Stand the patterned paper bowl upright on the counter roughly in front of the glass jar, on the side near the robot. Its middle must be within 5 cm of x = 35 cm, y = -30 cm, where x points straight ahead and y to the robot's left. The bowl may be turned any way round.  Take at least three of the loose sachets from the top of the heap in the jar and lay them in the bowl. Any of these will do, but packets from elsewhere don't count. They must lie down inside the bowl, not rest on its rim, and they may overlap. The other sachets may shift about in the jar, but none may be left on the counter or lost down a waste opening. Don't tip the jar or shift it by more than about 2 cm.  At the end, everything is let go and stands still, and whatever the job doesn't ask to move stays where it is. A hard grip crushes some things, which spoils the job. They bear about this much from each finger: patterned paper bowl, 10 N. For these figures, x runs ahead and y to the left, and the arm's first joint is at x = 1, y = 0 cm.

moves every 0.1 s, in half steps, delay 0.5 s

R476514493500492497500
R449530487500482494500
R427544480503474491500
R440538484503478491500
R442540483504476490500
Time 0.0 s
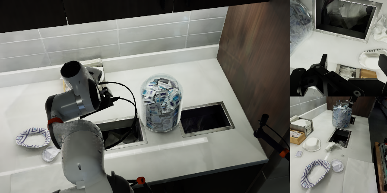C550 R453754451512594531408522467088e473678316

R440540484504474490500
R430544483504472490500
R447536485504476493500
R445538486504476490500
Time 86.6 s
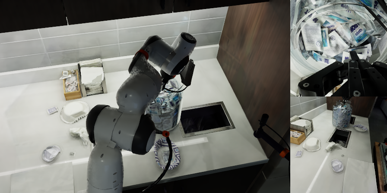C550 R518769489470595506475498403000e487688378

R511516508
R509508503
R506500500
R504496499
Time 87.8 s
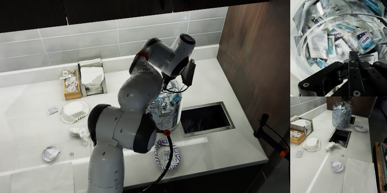C550 R521773491473596507476500403000e488689380

R494514497499500499500
R493530499497498497500
R489536500
R489540503
R486532506
R485524507
R483516509
R482512510
R487512507
R492512506
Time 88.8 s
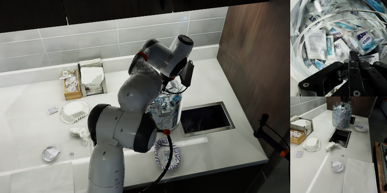C550 R519775491474596505477499403000e488689380

R497502500499498504500
R501490499497496511500
R499484496496492521500
R496478496495488528500
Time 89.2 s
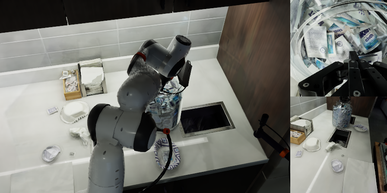C550 R517776492474596505477499403000e487690381

R490484499494486533540
R484494502492484534540
R482500505494486530540
R485504510498488523540
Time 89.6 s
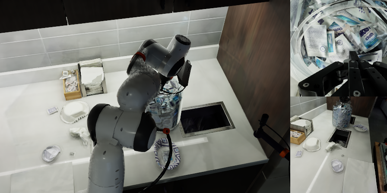C550 R517776492473596505478498403000e488690381

R488504513499492516532
R489502512502494513524
R489498512502494510515
R490498510503496508506
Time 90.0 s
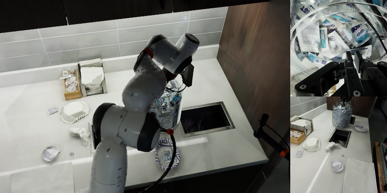C550 R516773489460591498483491402020e491693383

R490498507503496508500
R494500506502496507500
R497502503
hold
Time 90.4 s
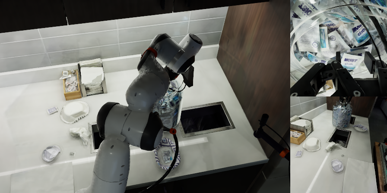C550 R516773489457590496485489402053e493695386

hold
hold
hold
hold
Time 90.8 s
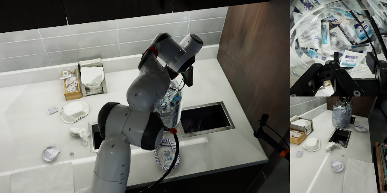C550 R515773490454589496487489401052e493696387

hold
hold
hold
R513502498505506489460
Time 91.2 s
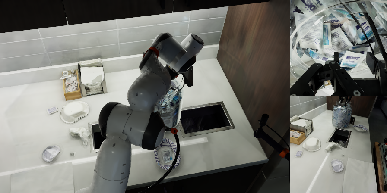C550 R515773491453588496488489401052e494697387

R525506500508510477460
R531512499511514469460
R530518492511514463460
R514522486506512467469
R502524483505510472478
R495520485502508480488
R493514487501508484500
